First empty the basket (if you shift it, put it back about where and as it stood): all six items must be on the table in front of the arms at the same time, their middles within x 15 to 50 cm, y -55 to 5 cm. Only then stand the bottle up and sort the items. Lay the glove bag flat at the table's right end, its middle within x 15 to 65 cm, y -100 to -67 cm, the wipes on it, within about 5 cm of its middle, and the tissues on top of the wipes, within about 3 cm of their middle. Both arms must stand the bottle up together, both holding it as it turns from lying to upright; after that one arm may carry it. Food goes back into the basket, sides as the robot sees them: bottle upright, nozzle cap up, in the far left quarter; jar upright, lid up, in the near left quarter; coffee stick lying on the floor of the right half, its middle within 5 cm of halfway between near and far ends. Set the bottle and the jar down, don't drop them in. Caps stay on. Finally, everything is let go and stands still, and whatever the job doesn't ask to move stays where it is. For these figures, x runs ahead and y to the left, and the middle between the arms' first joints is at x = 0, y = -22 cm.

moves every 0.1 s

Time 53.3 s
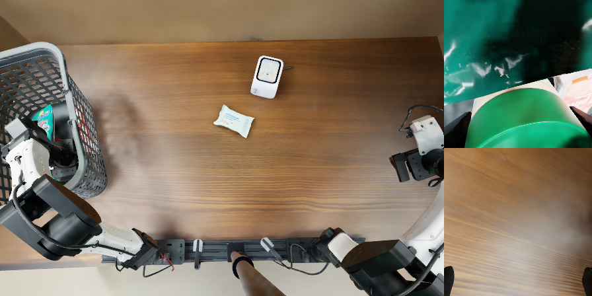C573 R625673303514587547590469532103 L390711305498599513480487597070

L500499500500500500495
L500487500500500500495
L500474500500500500506
L496456502
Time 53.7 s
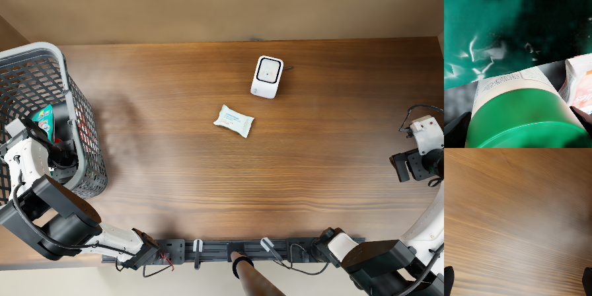C573 R625673303514587547590469532103 L393709303502600509479492597070

L488440508505500504500
L485437510506500506500
L486439508507500506500
L489456506506500506500
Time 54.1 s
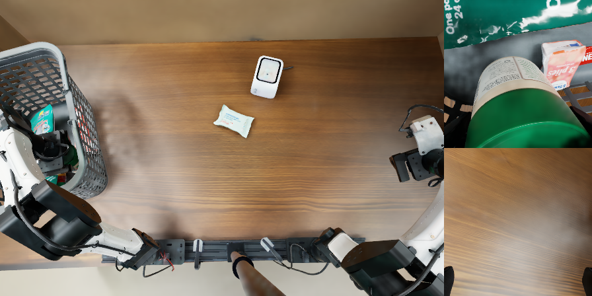C573 R625673303514587547590469532103 L391696304503600508479492597070

L491471505506500506500
L493481502505500505500
L494482501505500504500
L494482501504500504500
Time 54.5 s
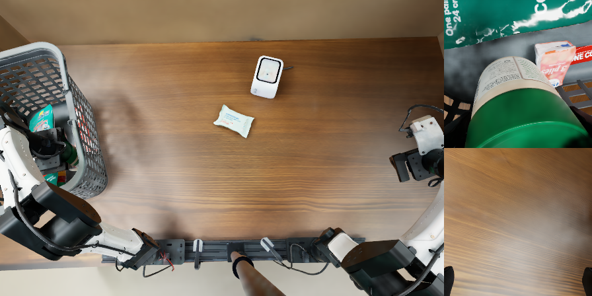C573 R625673303514587547590469532103 L390693305501600510479491597070

L495482501504500504500
L495483502504500504500
L497487501504500503500
L498492500502500502500
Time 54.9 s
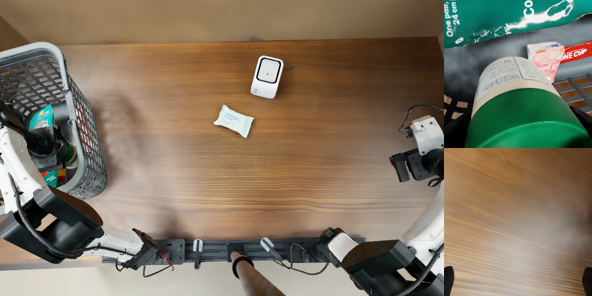C573 R625673303514587547590469532103 L389689306498599513480487597070

L499497499
hold
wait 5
L500487498500502500500
L500473497500503500500
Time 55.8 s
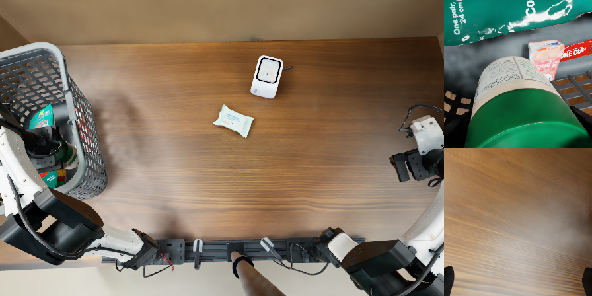C573 R625673303514587547590469532103 L390686304499599512480488597070

L497455496501506501500
L496445496502507501500
L496443497505509504500
L495449500507509507500
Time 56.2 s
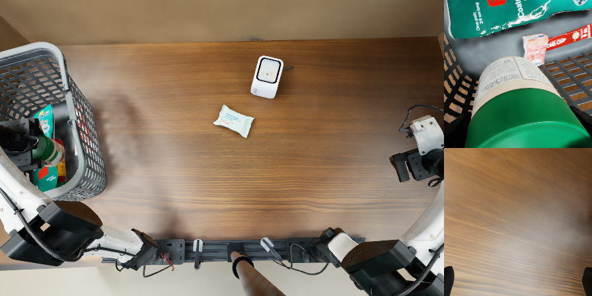C573 R625673303514587547590469532103 L389664301494599516487484598070

L500456501509510510500
L505455501512511512500
L519453500513513513500
L530447499514515515500
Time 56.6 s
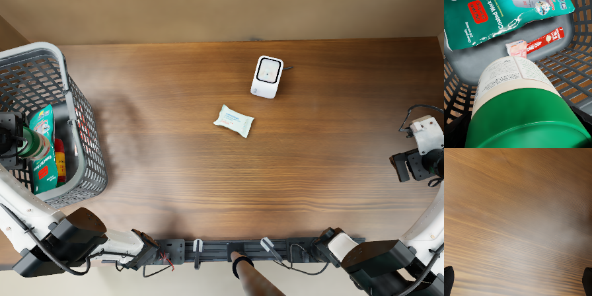C573 R625673303514587547590469532103 L389651300485595526497474596070

L539458501512516511500
L545472506509517507500
L546484509506516503500
L531497509502511500500
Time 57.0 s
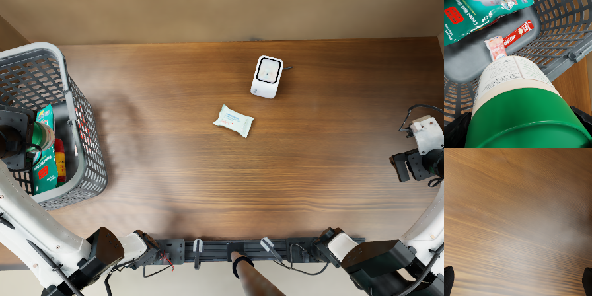C573 R625673303514587547590469532103 L402636300476588541516462591070

L532505508500510497500
L538510508499511496500
L546510509499512495500
L534508506499508496500
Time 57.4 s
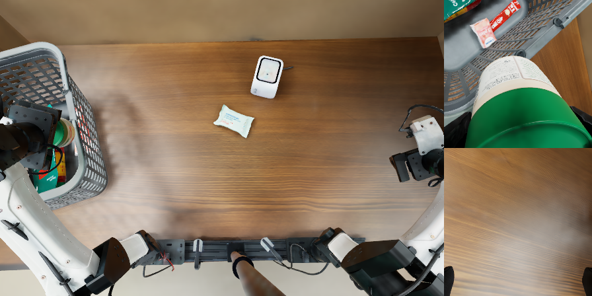C573 R625673303514587547590469532103 L415635302482587546529460587070

L533512504498507495500
L537519504495509494500
L544523505494511493500
L530518504495507494500
